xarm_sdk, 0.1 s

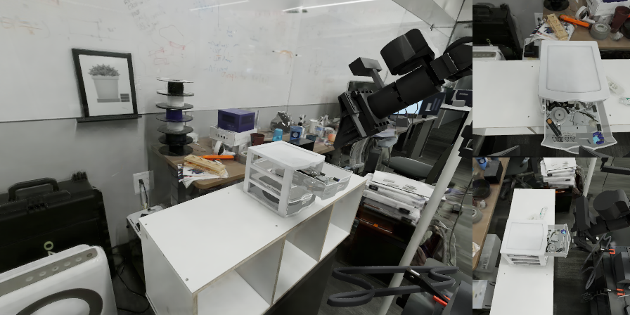R 346 -15 279, 76 1 -65, 2 -100 1, 73. Camera 110 530 430, 71 -60 -37, -62 -78 8
arm.set_servo_cartesian([346.2, -14.6, 278.5, 179.3, -49.6, 1.5])
arm.set_gripper_position(835)

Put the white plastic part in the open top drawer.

arm.set_servo_cartesian([362.9, -65.3, 259.0, 179.8, -52.1, 7.6])
